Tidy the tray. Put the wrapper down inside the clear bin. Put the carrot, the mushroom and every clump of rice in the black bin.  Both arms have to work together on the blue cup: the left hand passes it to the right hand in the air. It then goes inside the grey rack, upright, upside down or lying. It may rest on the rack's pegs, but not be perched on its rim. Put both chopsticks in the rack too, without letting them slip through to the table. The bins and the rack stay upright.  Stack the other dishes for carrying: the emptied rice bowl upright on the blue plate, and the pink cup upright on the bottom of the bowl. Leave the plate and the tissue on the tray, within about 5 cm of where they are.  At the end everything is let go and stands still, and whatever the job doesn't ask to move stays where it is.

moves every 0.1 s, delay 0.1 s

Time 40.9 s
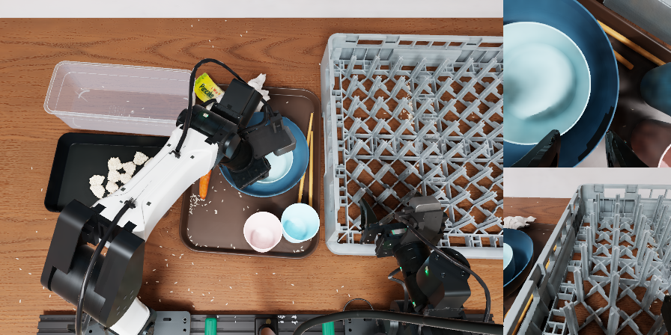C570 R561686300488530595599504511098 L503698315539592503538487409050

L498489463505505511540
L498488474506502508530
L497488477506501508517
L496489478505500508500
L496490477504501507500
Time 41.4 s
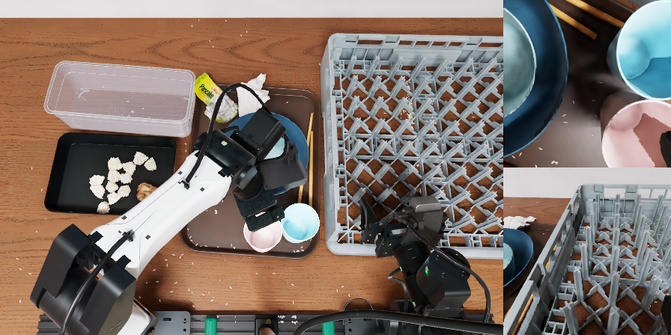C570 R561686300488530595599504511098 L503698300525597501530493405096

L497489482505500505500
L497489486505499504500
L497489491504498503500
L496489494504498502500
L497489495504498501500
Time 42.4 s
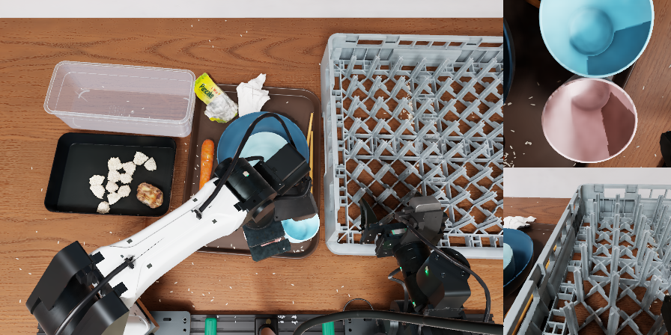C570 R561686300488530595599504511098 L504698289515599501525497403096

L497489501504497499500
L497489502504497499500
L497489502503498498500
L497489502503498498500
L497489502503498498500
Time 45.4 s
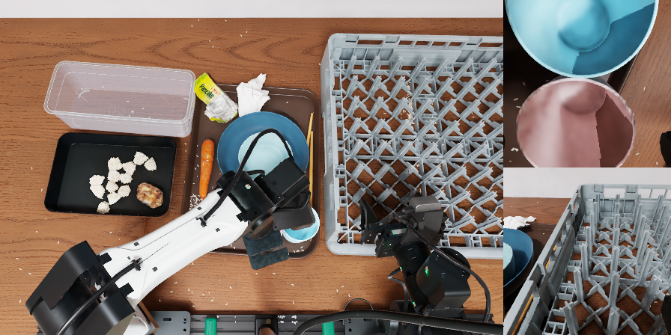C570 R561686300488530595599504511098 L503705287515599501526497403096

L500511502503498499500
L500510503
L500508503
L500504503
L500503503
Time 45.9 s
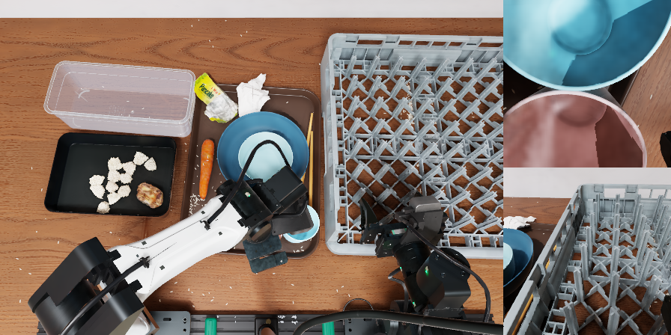C570 R561686300488530595599504511098 L503710287516599502526498403096

L501504504
L501506504
L500507503
L500503503
L500500503
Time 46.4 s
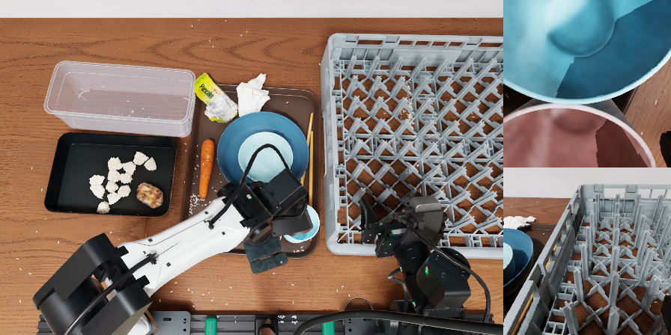C570 R561686300488530595599504511098 L503713287515599502526498404096

L500498504
L500498504
L501497504502498500460
L501497504502498500460
L501497504502498500460
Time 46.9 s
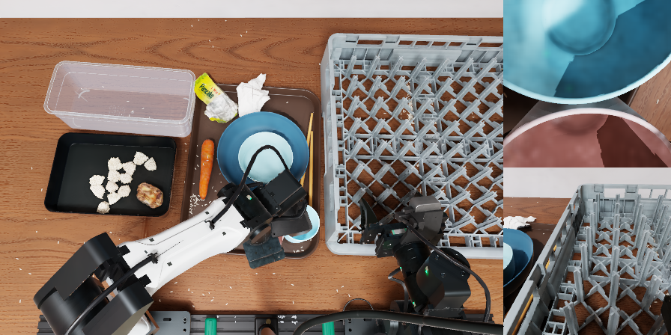C570 R561686300488530595599504511098 L503714287515599503526498404074

L501497504502499500460
L501497504502499500460
L501497504502499500460
L501497504
L501497503
L502497503
L502497503
L502497503
L502497503
L502497503
L502497503
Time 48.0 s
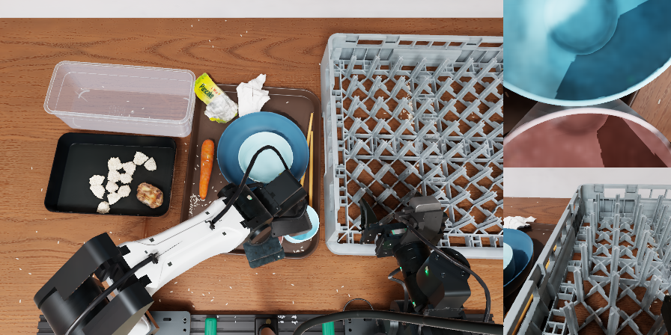C570 R561686300488530595599504511098 L503714287515599503527499404074

L502497503
L502497503
L502497503
L502497502
L502498501
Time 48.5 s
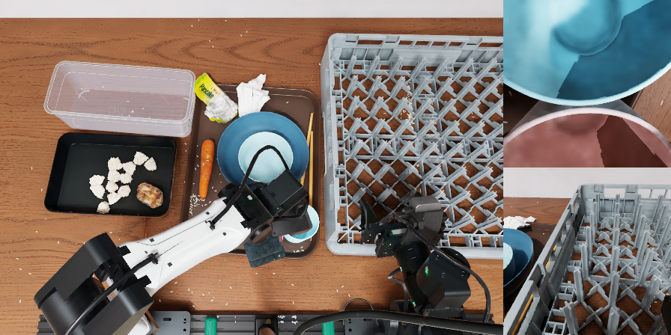C570 R561686300488530595599504511098 L503713288514599504527500404074

hold
L501498500
L501498500
L501498500
L501498500
L501498500
L501498500
L501498500
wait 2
L500489500
L500480500
L502462501
L503447503501500497490
L505435504503500495490
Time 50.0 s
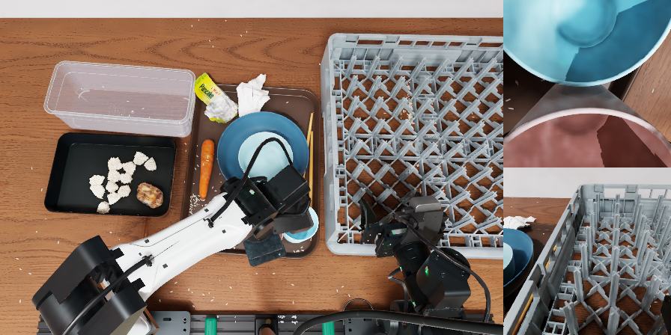C570 R561686300488530595599504511098 L502701287511599502527499404074

L506431504503500495490
L505432505502500496490
L505434507502500496490
L505461521502501496490
L505489534
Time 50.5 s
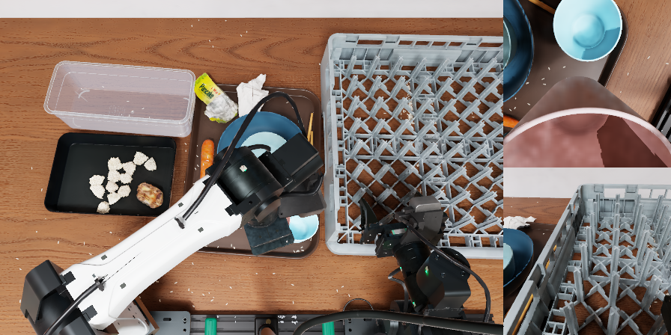C570 R561686300488530595599504511098 L504675292516598506529502404074

L502511538
L503520537497503501490
L505519538498503499490
L506519539499503498490
L505520538499504499490
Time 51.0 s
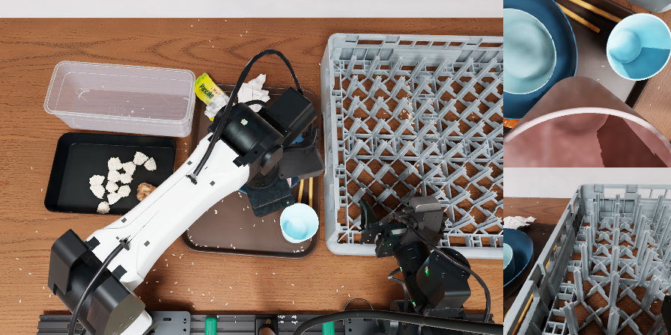C570 R561686300488530595599504511098 L505681307514599505530501405074

L505520538498504499490
L505520539499504499490
L505524538499503498490
L505527536499503498490
L504528534498503498490
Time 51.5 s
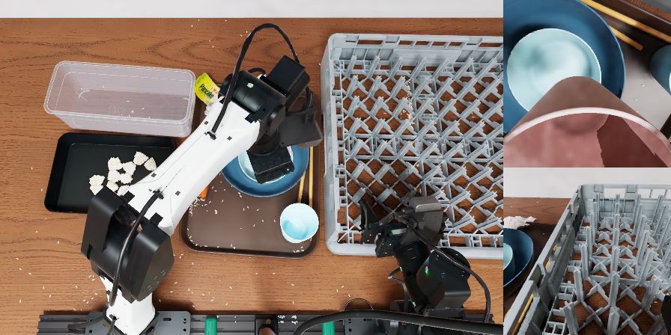C570 R561686300488530595599504511098 L506689323514599505529501404074

L504534523498503498490
L503537513498503498490
L501537503497502499490
L497535496495502501490
L496534495495501501490
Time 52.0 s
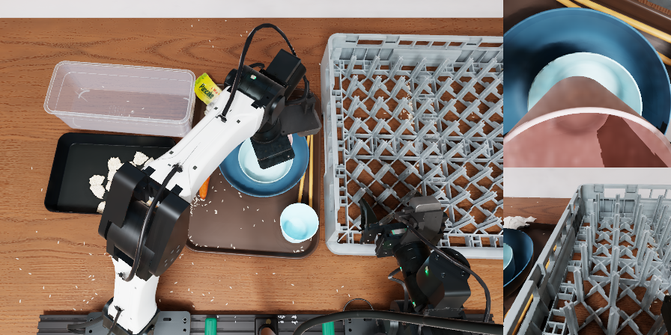C570 R561686300488530595599504511098 L508699331516598507528503404074

L496531495495501501490
L496529495495501501490
L496527494495501501490
L496522494496501500490
L496521494496501500490
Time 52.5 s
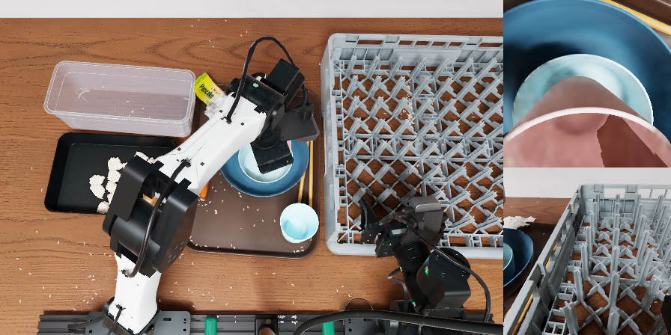C570 R561686300488530595599504511098 L508705331516599507528502404074

L496521494496501500490
L496521494496501500490
L496522494495501501490
L496521494495501501490
L496518494496501501490
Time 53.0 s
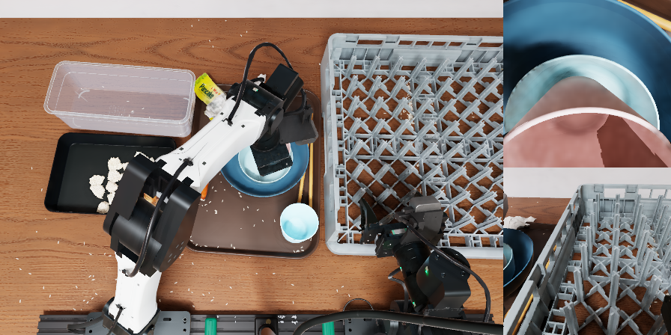C570 R561686300488530595599504511098 L508708331515599507528502404074

L496515494496501500490
L496514494496501500490
L496513494496501500490
L496513494496501500490
L496513494496501500490
L496513494496501500490
L496513494496501500490
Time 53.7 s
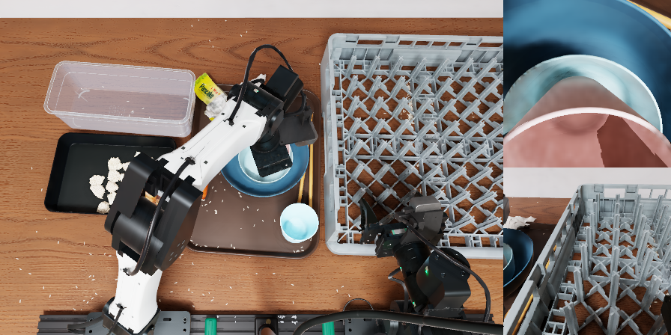C570 R561686300488530595599504511098 L508710330515599506528501404074

L497510495497501500490
L499507497
L500504499
L500502500
L500502499
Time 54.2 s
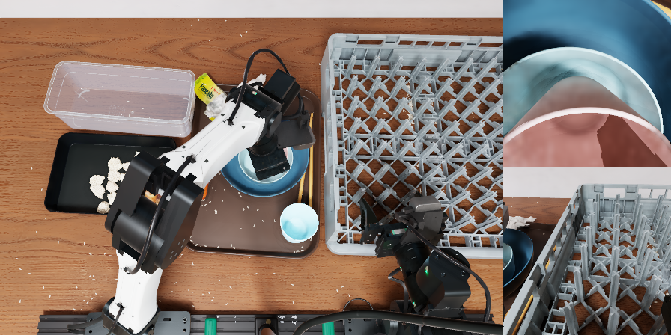C570 R561686300488530595599504511098 L507712329515599504527499404074

L500502500
L499502500
L500502500
L500502500
L500502500
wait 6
R502497500498499503492 L499500500500500500522
R504495500497498506492 L500500500500500500522
R505490500494494511500 L500491499500500500518
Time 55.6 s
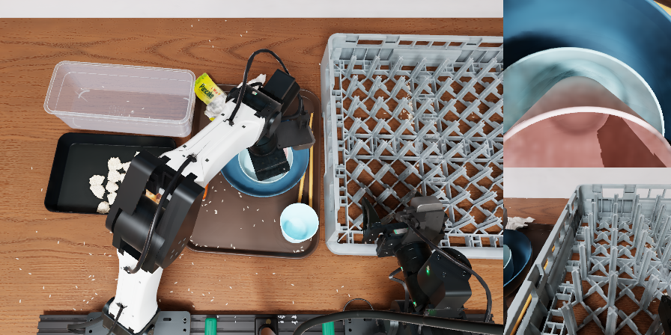C570 R563686300490530595599506508090 L507712329516599504527499404095

R501485500492489516500 L500482499
R495483499492485518500 L500467500
R489482499494481518500 L503452505503500498500
R487483499496481516500 L505449507505500496500
R489482499496483515500 L505445507506500496500
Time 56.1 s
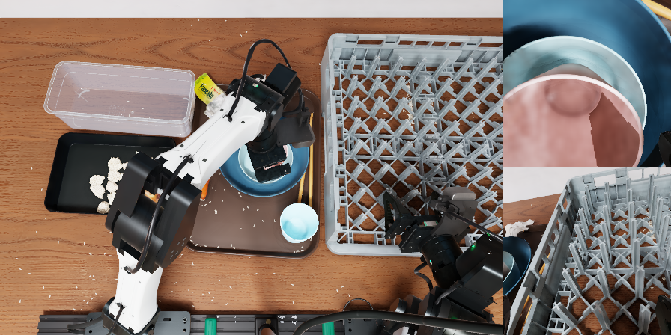C570 R569682300480538590596527509090 L506705328513599500527497404095

R491481499497484514500 L504441505506500496500
R495480500498486514500 L505436506507500495500
R499479501498487514500 L509444492507500495500
R502478502498487515500 L514453479507500496500
R502479503500489511500 L512462476505500497500
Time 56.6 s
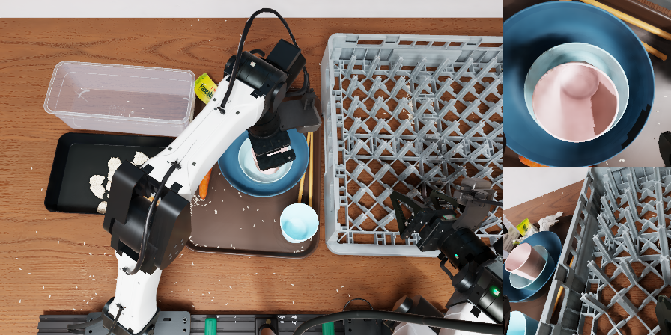C570 R569678299461543582585550514090 L507690328515599502527498404095

R503480504503489509500 L515477468504499498500
R503481503502491509500 L513491465503498499500
R506480504502491509500 L513500460502498500500
R506483505503493507500 L514501460503497500500
R507486506505494504500 L513500461503497500500
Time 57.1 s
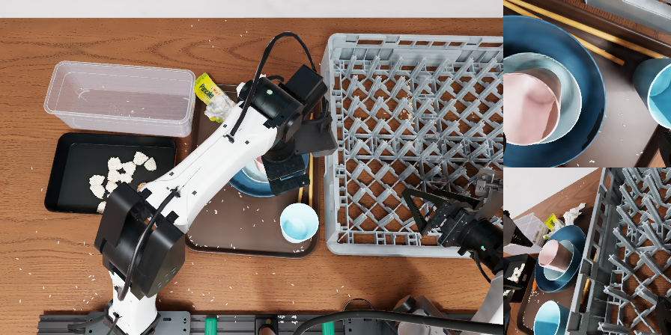C570 R571673299447541574574564518090 L515692311515599501524497403095

R505487505505495504500 L512499463503496500500
R504490505504497503500 L507495476504496500500
R503492504505498502500 L505494480504496499500
R502493504504499502500 L505494482504496499500
R502493504503499503500 L506494480504497499500
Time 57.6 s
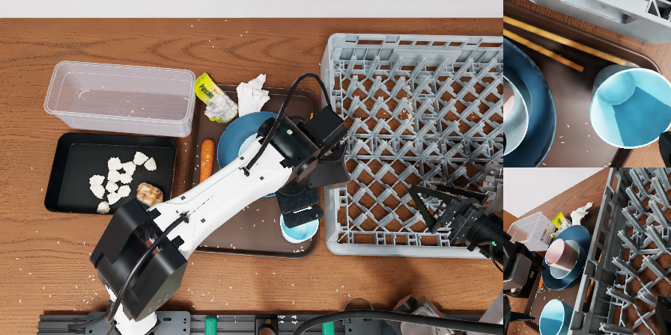C570 R572672299445540573574564521090 L518696302515599500525496403095

R502494504503499504500 L506493482504497499500
R502494504503499504500 L504492485504497499500
R502494503502500504500 L503490490505497499500
R502494503502500504500 L502489492505497499500
R502494503502500504500 L502489493505498499500
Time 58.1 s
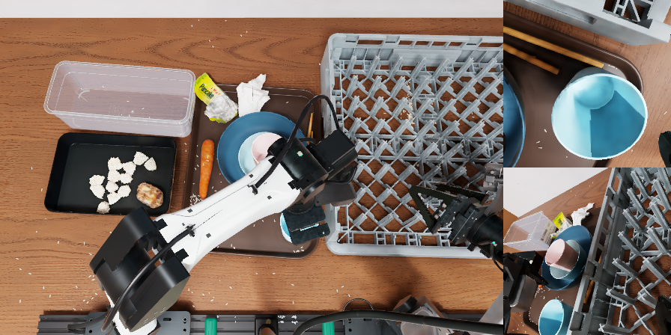C570 R572672299444539573574564522090 L521698295514599499526496404095

R502494504502500503500 L502489493505498499500
R502494504502500503500 L502489492505498498500
R502494503502500504500 L502489492505498498500
R501494503501500504500 L501488495504498498500
R502494503502500504500 L501487498504498499500
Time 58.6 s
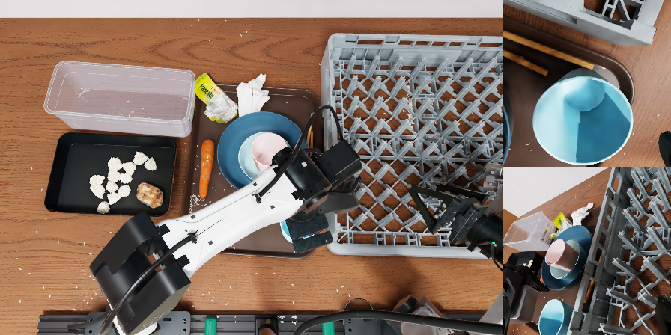C570 R572672299444539573574564522090 L522699293514599499526496404095

R502494503502500504500 L500487499505499499500
R502494504502500504500 L500487499505499498500
R502494504502500504500 L500487499505499498500
R502494504502500504500 L500487500504499499500
R501494503502500504500 L500487500504499499500
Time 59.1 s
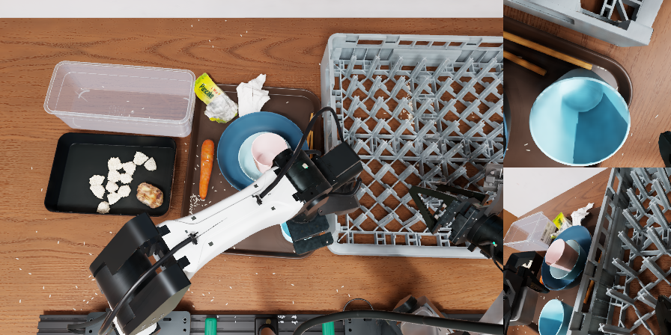C570 R572672299444539573574564522090 L522700292514599500527496404095

R501494503502500504500 L500486500505499498500
R501494503501500504500 L500486500505499498500
R501494503501500504500 L500486500504499498500
R501494503502500504500 L500486500504499498500
R501494504502500504500 L500486500504499498500
R501494503502500504500 L500486500505499499500
R501494503501500504500 L500486500505499499500
R501494503501500504500 L500488500504499499500
R501494503502500504500 L500490500503499499500
R501494503502500504500 L500490500503499499500
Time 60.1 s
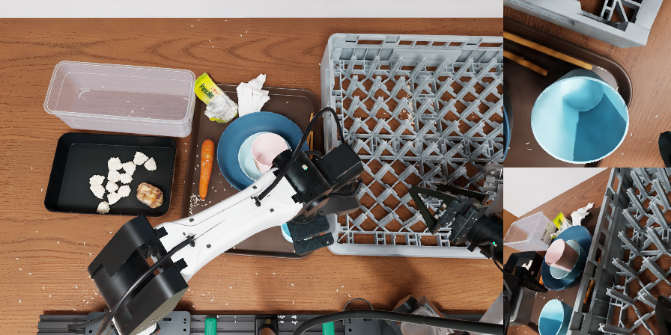C570 R572672299444539573574564522090 L522699292514599501527497404095

R501494503502500504500 L500490500503499499500
R501494503502500504500 L500490500503499499500
R501494503502500504500 L500490500503499499500
R502495503501500503500 L500490500503499499500
R502497503 L500491500
R501498502 L499494500
L500497500
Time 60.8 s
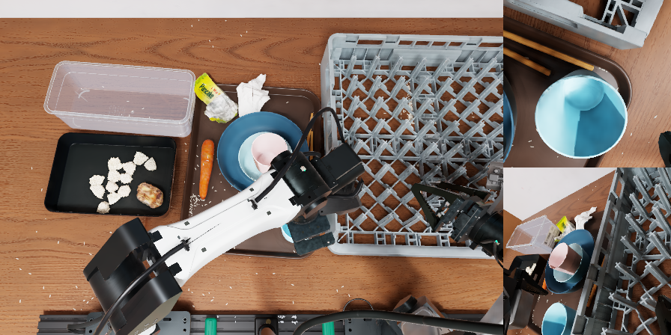C570 R572671300444537574572565523090 L522696292515599503528499404095

hold
hold
hold
hold
hold
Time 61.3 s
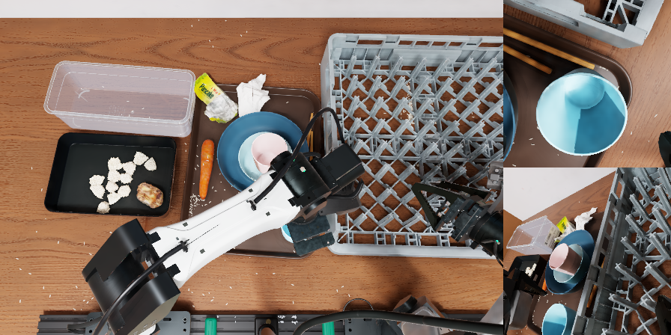C570 R572670300444537574572565523090 L522696292515599504528499404095

hold
hold
L500507500
L499514500
L498525499
L495532497
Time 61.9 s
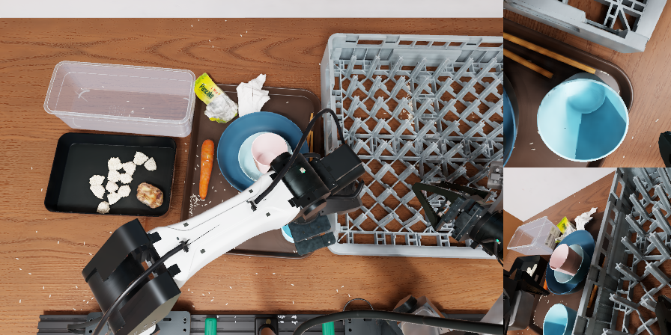C570 R572670300444537574572566522090 L523699293517598505528500404095

L494531497
L495529497
L496528497498501503500
L496527497498501503500
L495527497498501504500
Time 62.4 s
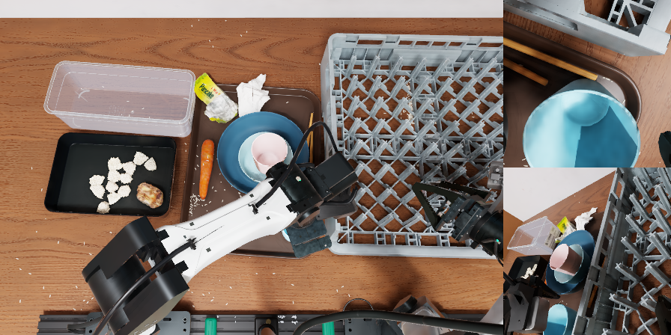C570 R572670300444537574572566522090 L523705293519598506528501404095

L494525496497500504500
L494525496497500505500
L495526497497500504500
L495528497497500504500
L494529496497500505500
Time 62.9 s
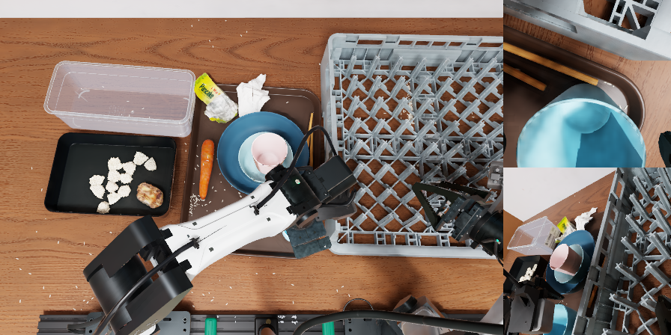C570 R572670300444536574572566522090 L523707293520598507528501404095

L493526496497500505500
L493522496497500505500
L494520496497500505500
L494519497497500504500
L494519497497500504460
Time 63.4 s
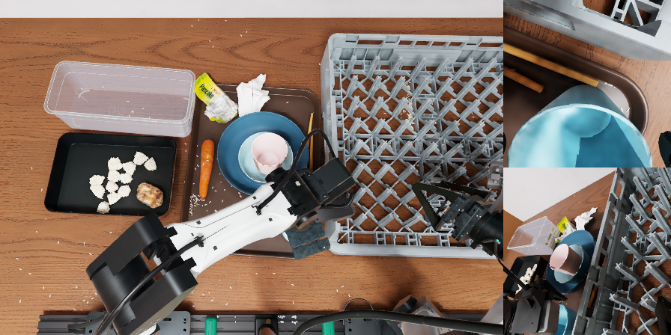C570 R572670300444536574572566522090 L523709293519598506528501404095

L494519497497500504460
L494519497497500504460
L494519496497500504460
L494519496497500504460
L494518496497500504490
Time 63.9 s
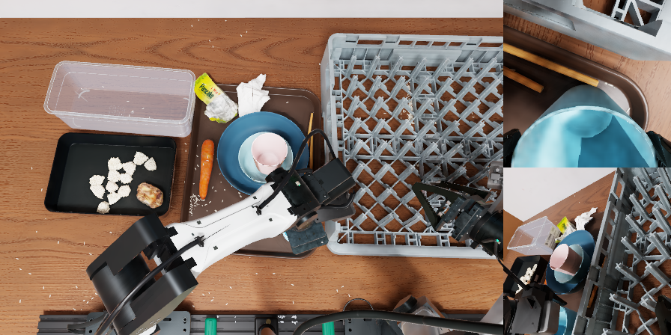C570 R572670300444536574572566522090 L523709293518598506528501404075

L494518497497500504490
L494518497497500504490
L494518497497500504490
L494518497497500504490
L494518497497500504490
L494518497497500504490
L494518497497500504490
L494508497497500504490
L494497497497500504490
L493483498497499503490
L497468502497498499490
L504458507499498494490
L503454510498494486490
L498453512495490480490
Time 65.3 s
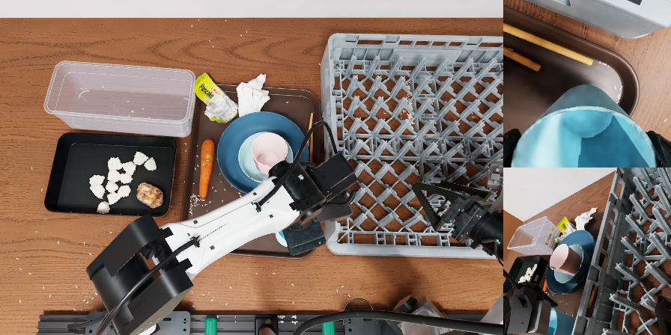C570 R572670300444536574572566522090 L520703292515599502529497404075

L494457512492487477490
L492465507490487476490
L492474503488488477490
L491477502487488477490
L493475503487488476490
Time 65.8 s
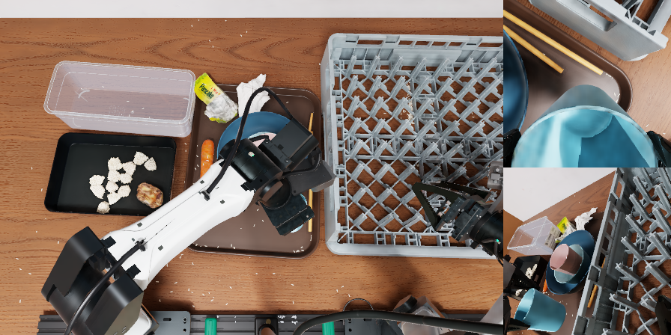C570 R572670300444536574572566522090 L515692299542591498546477414075

L493473503488488475490
L493472502488488475490
L493472501488488475490
L493472502488489474490
L492472502487489474490
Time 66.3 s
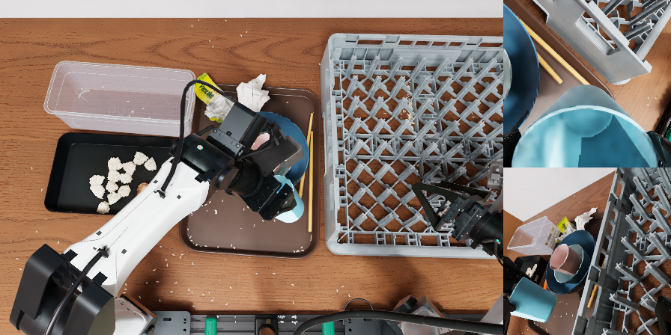C570 R572670300443536574572566522090 L510687303563577499552456426075

R492499501499498504500 L492472502487489474490
R484498503497497507500 L492471501487489475490
R472497505494495512500 L492470500487489475490
R464497506492495515500 L491470501487489475490
R458499504488495520500 L490471501487489475490
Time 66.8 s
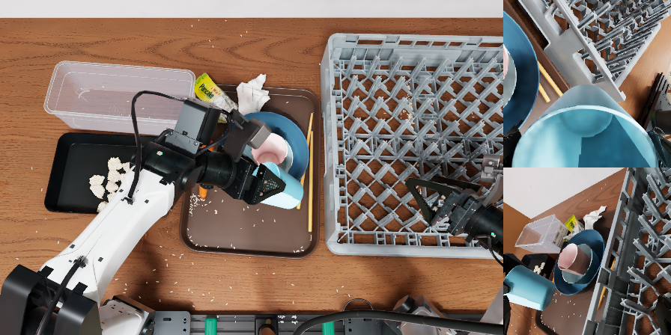C570 R564668304436533569567569529090 L505680309584554506548432444075

R456502502483496524500 L489472500486490475490
R456503502480496526500 L488472499485490475490
R457504501478497527500 L488473499484490475490
R458505501476497527500 L487474499483490476490
R459506500475497526500 L487477498481491477490
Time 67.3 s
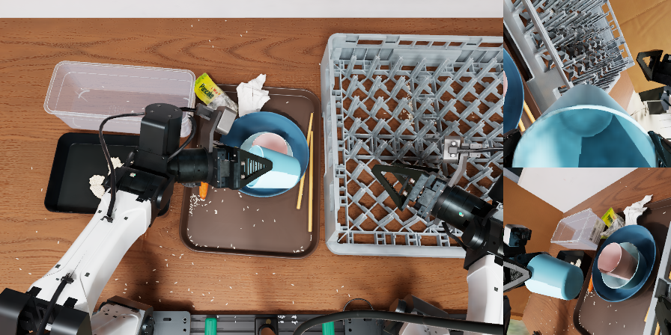C570 R549664307424523560549582531090 L501672314594530518535417456075

R460508501474497525500 L486479499480491477490
R461509503473497524500 L485481500479491477490
R463511505472498523500 L485483501477491478490
R468513507472499520500 L486487501477492481490
R479516506475502515500 L490493501480494486490
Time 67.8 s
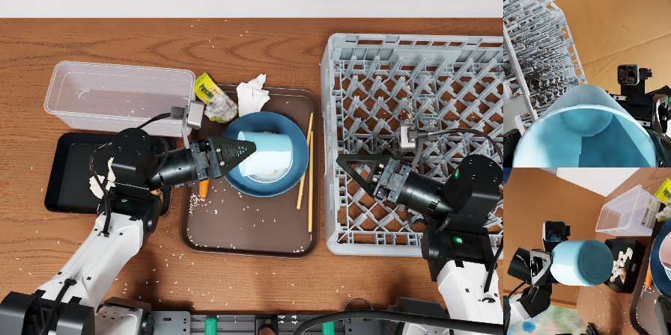C570 R531661309412509546522595523090 L496663316596504529513406470075

R483515507479503512500 L492497503484495490490
R485512507484503510500 L493499504489496493490
R486512507485502509500 L493499506492496495490
R488513506487503508500 L493500506493496496490
R491512505489503506500 L494500505496496497490
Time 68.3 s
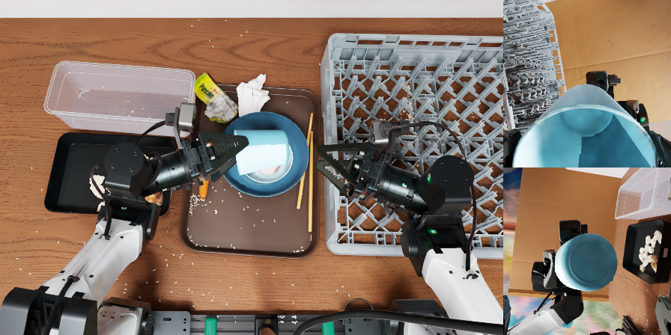C570 R523661310409504540508599510090 L495662316595499532505402483075

R493512505490503505500 L495501504497496498490
R494511505492503505500 L495502504498497499490
R493510504493503504500 L495501504
R493511504492503504500 L496500504
R495510503493504503500 L496500503
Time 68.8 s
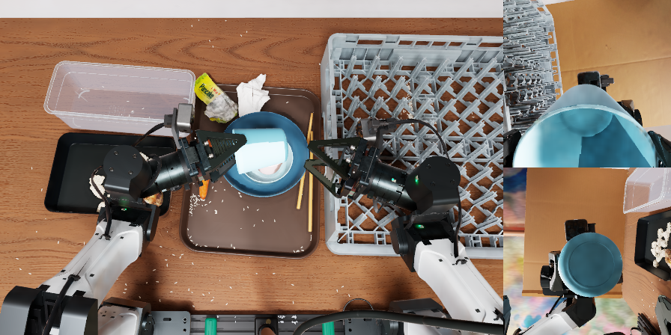C570 R520661311408500538502600504090 L495662316594498533503401486075

R498511503494504502500 L496500503
R500510503496505501500 L496500503
R501510502497504501500 L496500503
R501510502498504500500 L496500503
R501511501497504500500 L496500503
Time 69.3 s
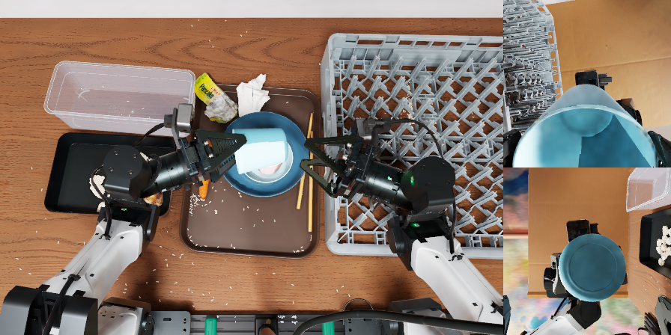C570 R519661312408500538500600501090 L494662316594498533503401486075

R501510501497504500500 L497500503
R501510501498504500500 L498500502
R501510501498504500500
R501510501498504500500
R501510501498504500500
R501510501498504500500
R501510501498504500500
R501510501498504500500
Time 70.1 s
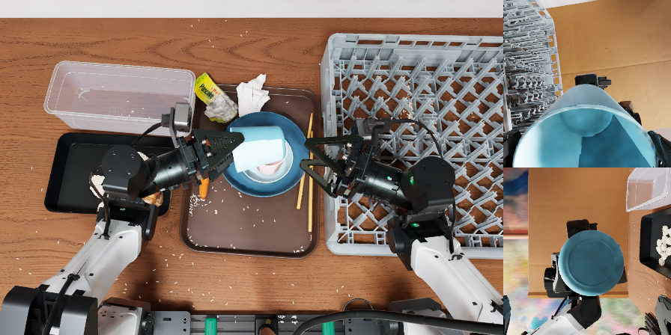C570 R519662312408500539500600500090 L494662317594498535503401486075

R501508502498503500500
R501504502
R501502501
hold
hold
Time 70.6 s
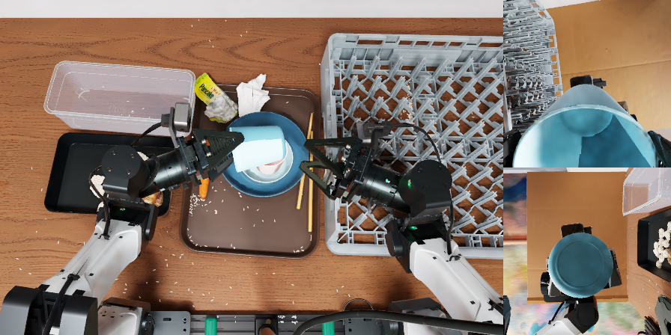C570 R519663312409500541500600499090 L494662317594498535503401486075

R494500501
R487498503
R479497508
R477495512
R479490516502503500500
R483486516504503500500
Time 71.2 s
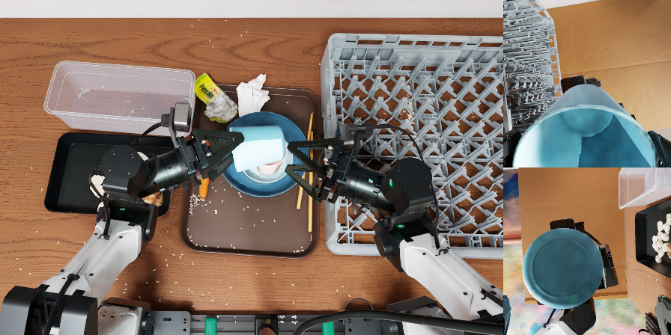C570 R511666313408503539501600495090 L494662317594498535503401486075

R487487515505503500500
R489489513504502500500
R490489512504502500500
R493487510505502501500
R493487509506501501500
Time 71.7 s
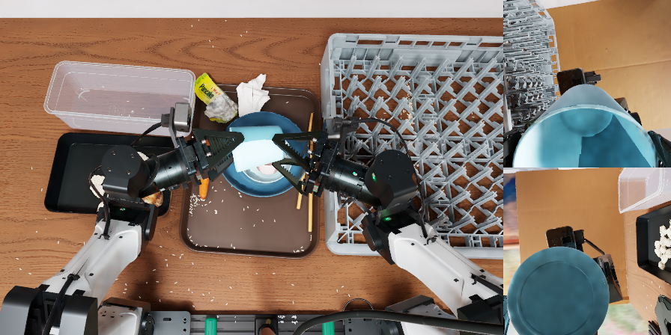C570 R506666316409503541501600494090 L494662317594498535503401486075

R492488509505501501500
R491488509504500500500
R492487508505501500500
R494487507505501501500
R497490506504501500500
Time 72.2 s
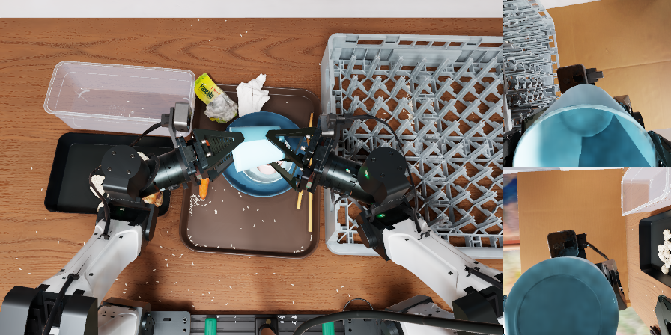C570 R504666317409503541501600495090 L494662317594498535503401486075

R498489506504500500480
R498488505504500500480
R498491504504500500490
R499494503 L501498499
R499494503 L501498498
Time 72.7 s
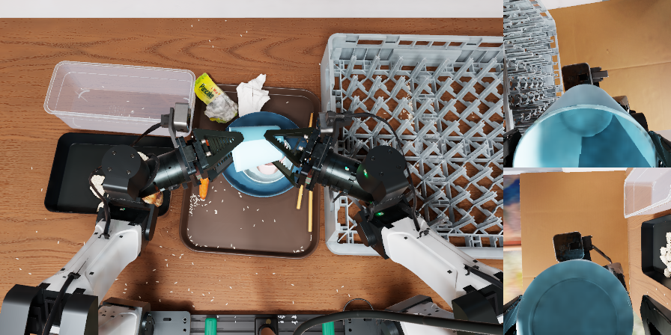C570 R504664318409502542500600496071 L493663318594499535504401486075

R499494503 L501498499
R499494503503500500460 L501498499
R499494503503500500460 L501498499
R499497502502500499460 L501497499
R499497502501500499460 L501497499
R499496502502500500460 L501497499
